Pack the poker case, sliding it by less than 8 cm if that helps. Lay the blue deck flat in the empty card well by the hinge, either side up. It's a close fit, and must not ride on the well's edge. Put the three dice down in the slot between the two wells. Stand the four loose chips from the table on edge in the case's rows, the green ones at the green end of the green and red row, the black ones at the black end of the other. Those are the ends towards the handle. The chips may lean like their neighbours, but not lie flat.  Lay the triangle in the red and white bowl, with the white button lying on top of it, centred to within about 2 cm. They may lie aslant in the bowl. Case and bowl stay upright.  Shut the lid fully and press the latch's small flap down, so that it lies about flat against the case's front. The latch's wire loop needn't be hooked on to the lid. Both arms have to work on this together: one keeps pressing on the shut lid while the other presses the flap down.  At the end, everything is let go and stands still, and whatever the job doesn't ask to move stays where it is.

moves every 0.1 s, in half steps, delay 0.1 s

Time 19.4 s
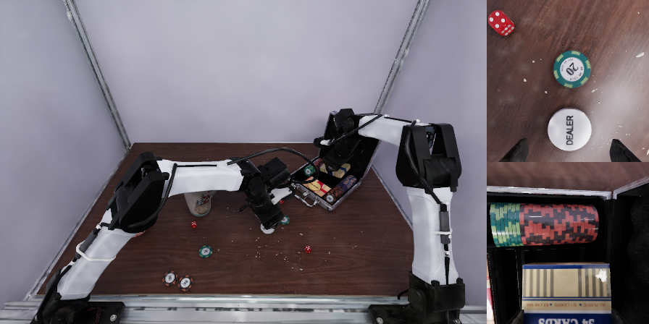C539 R590647424500595532574478564066 L524655364532593516548499412067

R500530497 L497562497497500503500
R500518500 L496544496
R500514500 L497530497
R500514497 L499520499
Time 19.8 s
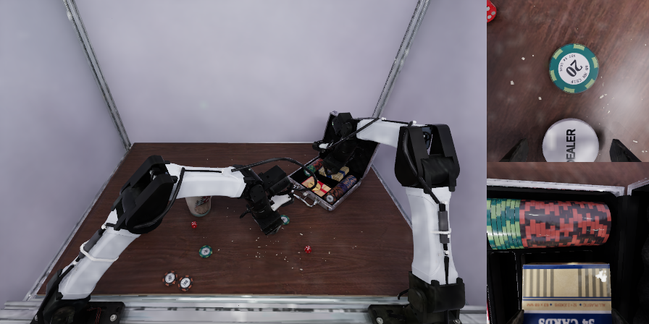C539 R590650424500595532574478564066 L524662363531594515548499412067

R500512494 L497518497
R500508497 L496518496
L494518497
L494516497
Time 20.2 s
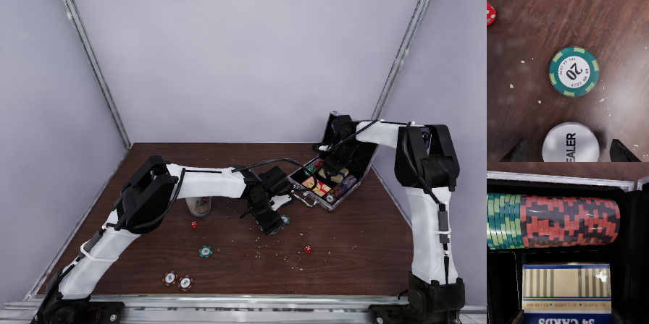C539 R590652423500595531574479564066 L525662364531594516548499412067

L497512497
L499508499
hold
hold
